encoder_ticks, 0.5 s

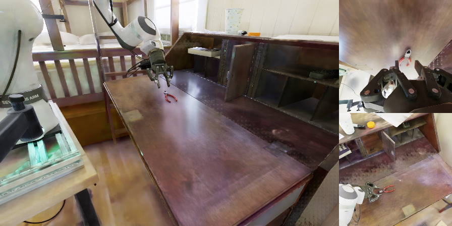R joints 46 35 -41 -118 -19 124 133, 510 -76 39, -24 -64 -73, 93 -38 2, 44. Camera 35 -673 296, 57 67 -47, 76 -65 0
2573,2448,1578,708,1835,3456,3567,44

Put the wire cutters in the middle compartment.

2559,2486,1590,718,1844,3489,3577,45
